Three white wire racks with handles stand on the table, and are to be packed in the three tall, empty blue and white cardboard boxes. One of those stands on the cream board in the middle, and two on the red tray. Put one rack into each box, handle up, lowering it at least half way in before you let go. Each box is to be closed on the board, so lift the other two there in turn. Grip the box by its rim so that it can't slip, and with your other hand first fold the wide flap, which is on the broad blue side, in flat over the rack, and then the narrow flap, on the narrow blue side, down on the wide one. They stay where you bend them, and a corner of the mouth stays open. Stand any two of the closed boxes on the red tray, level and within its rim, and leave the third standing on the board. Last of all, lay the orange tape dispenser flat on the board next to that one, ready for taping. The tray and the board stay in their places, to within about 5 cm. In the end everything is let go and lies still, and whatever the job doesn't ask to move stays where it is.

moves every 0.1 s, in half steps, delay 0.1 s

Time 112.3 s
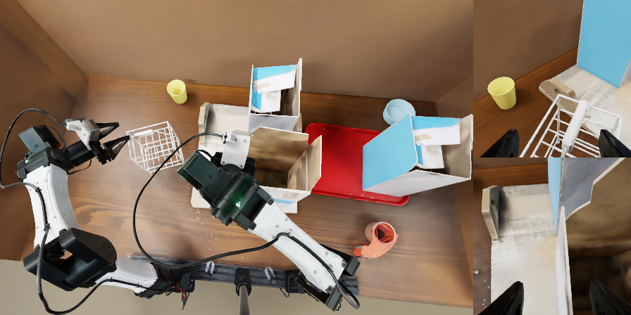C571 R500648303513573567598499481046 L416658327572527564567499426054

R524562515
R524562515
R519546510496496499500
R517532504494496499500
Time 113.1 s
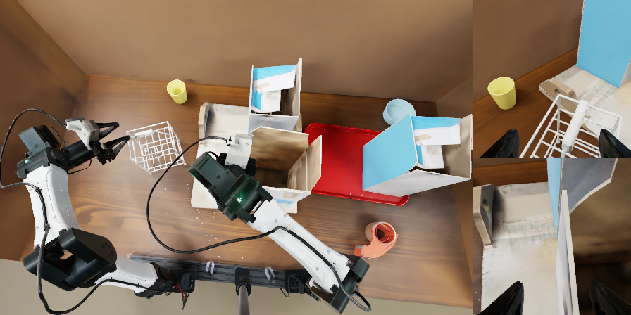C571 R502660307513571569598500481046 L416658327572527564567499426054

R510520497492498497500
R510520497492498497500
R510520499492498497500
R508520499492498497500
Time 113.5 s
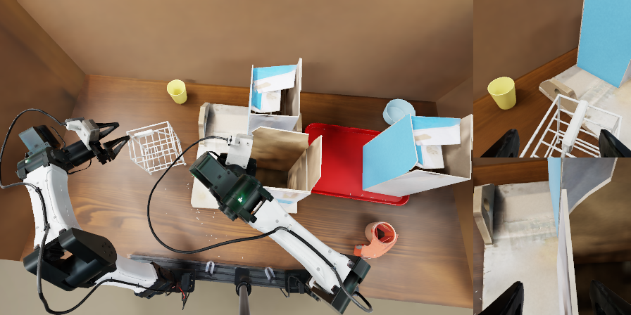C571 R502660307512572569598501481046 L416658327572527564567499426054

R508518499493498495500
R506518499493498495500
R508516499495500495500
R508516499495500495500
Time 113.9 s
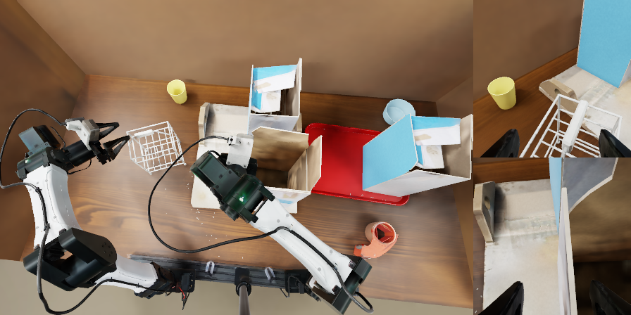C571 R502660307511572568598502482046 L416658327572527564567499426054

R508516499495500495460
R508516499495500495460
R504516500496500497477
R498520500496500497495
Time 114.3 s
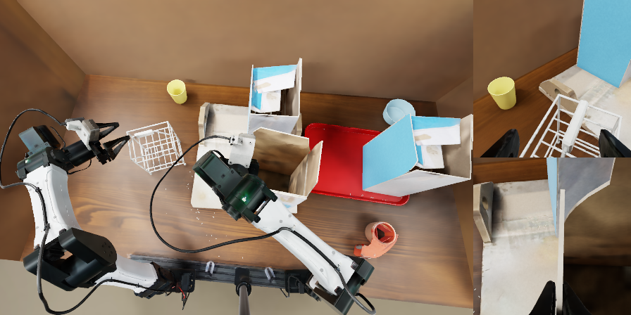C571 R503659307512572568598501482004 L416658327572527564567499426054

R494522499496500497500
R494522499495500495500
R494522499496500497500
R496510500495500495499 L508510503500504500500
R496500500497500494499 L519520506500510498500
